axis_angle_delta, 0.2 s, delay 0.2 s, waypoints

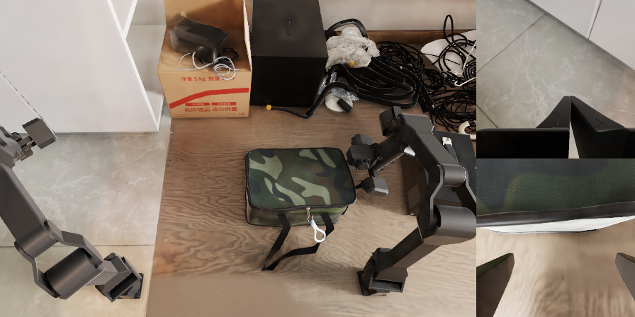R 287 -309 111, -2 37 -93, 100 -1 -2, 86. L 249 558 308, 47 43 -77, 66 -75 -2, 0. Camera -127 41 881, 53 -1 -85, -1 -100 0

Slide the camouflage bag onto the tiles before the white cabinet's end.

right position: -0.5 5.0 0.1; rotation: 0.07 -0.45 0.89 0.3
left rotation: -0.69 -0.10 -0.72 0.2
